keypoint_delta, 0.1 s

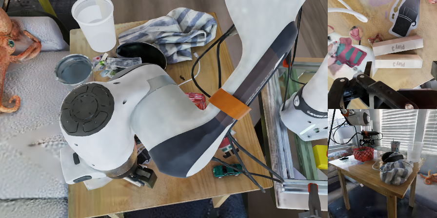R -94 621 138, 1 100 0, 91 -1 -42, 88. Camera 660, -1 89 45, 100 1 0

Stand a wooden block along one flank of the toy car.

R496509497499499500498500497
